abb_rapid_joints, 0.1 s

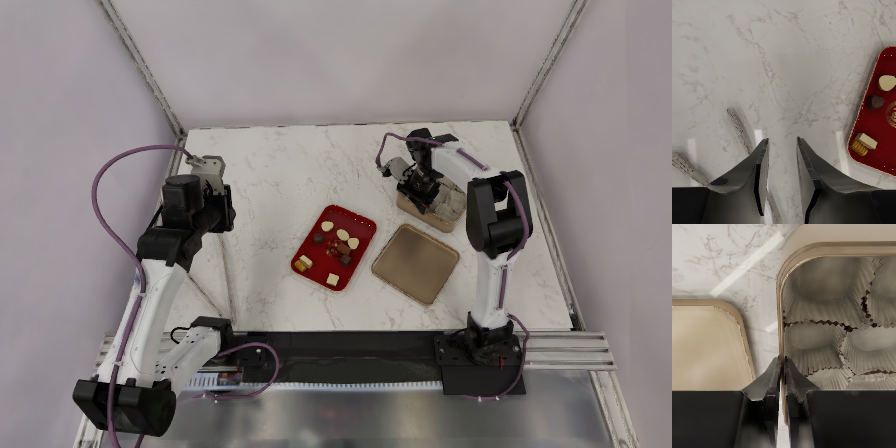R joints 15 117 91 -57 -5 -38, 375 -207 55, 8 12 -99, 81 -59 -1, 4. L joints -6 50 53 -39 0 0, 265 277 231, 80 -8 -59, -10 -99 0, 23. Camera -190 -5 945, 50 4 -86, 0 -100 -4
T_ROB_R: MoveAbsJ [14.5,117.4,90.9,-57.3,-4.5,-38.2], vmax, fine, tool0;
T_ROB_R: g_MoveTo 3.5;
T_ROB_L: MoveAbsJ [-5.7,50.1,53.3,-39.3,-0.5,0.2], vmax, fine, tool0;
T_ROB_L: g_MoveTo 22.9;

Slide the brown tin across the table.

T_ROB_R: MoveAbsJ [13.9,117.2,90.5,-56.6,-4.4,-36.8], vmax, fine, tool0;
T_ROB_R: g_MoveTo 0.0;
T_ROB_L: g_MoveTo 23.5;
